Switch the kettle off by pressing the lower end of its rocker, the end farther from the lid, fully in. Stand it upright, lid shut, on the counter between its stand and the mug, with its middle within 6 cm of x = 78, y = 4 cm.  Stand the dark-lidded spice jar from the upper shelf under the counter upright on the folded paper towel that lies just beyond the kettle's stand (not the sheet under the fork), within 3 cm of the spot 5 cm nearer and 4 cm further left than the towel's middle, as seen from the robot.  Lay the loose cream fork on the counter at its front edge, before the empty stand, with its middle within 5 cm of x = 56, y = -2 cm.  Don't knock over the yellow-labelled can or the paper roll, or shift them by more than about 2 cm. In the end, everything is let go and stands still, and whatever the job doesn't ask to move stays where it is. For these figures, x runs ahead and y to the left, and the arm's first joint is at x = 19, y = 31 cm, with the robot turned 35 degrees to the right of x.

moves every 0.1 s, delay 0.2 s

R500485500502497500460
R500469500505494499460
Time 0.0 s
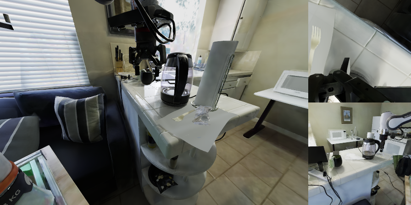C525 R495519345502600495413504550088e417429258

R502449501508490499460
R502433500510487499460
R509428498512484499460
R516428498514482499460
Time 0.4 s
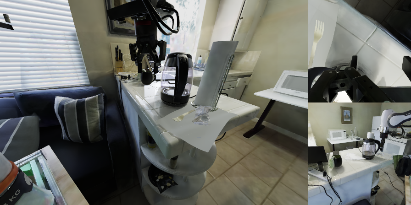C525 R496510346504600500410504544058e415429255

R526443497513483499460
R533457497512484500460
R534470499509486500469
R539481501508487500478
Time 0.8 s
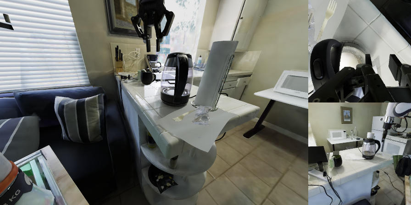C525 R502493345506599513405502531027e414430250

R541488504507488500487
R542492506507489500500
R535494508505491499500
R532495508505493499500
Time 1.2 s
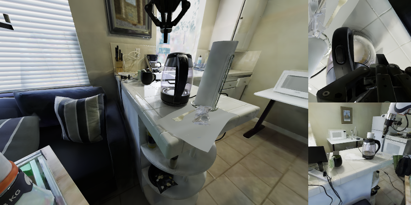C525 R512488342504597522402499520000e417430250

R527495509504494499500
R525495508504494499500
R523495507504495499500
R520495507504495499500
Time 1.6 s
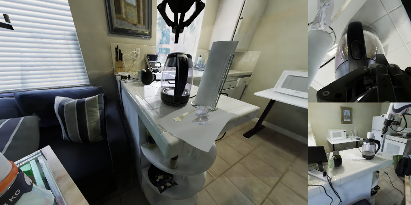C525 R520488342503597526401499514000e421429253

R518495507503496499500
R517495507503496499500
R517495507503497499500
R517495507503497499500
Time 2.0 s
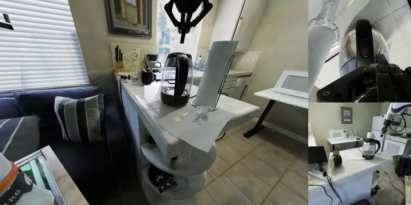C525 R524488342502596528401499511000e423429255

R514495507502497498500
R511495507502498498500
R509495507
R507495506
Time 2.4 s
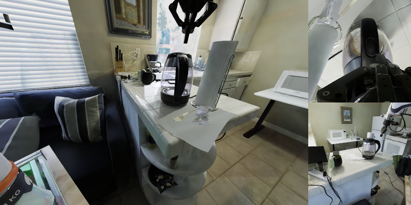C525 R527488342502596529400499509000e424429256

R507495506
R507495506
R506496505
R504498504
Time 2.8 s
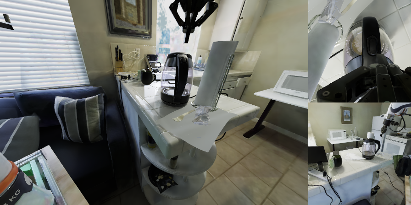C525 R527487342502595530400500509000e425429257

R503500502
hold
hold
hold
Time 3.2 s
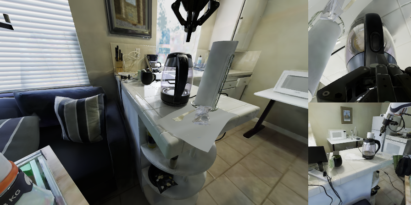C525 R529487344503595531400500508000e425429257

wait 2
R498513494500499501500
R498524490500498501500
R498528489
R497531491
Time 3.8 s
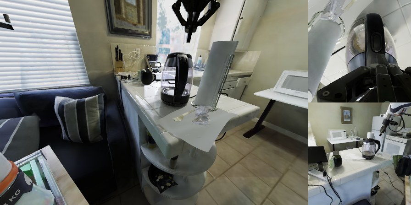C525 R529487343502595531400500507000e426429258

R496530493
R495527495501498500500
R495523495
R495519497
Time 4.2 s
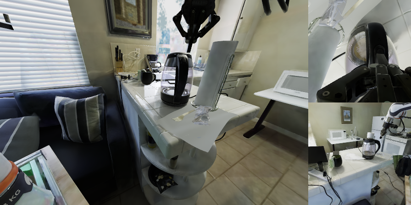C525 R530496341501595530400499506000e426429257

R495516498
R495515500
R495514501
R496514501
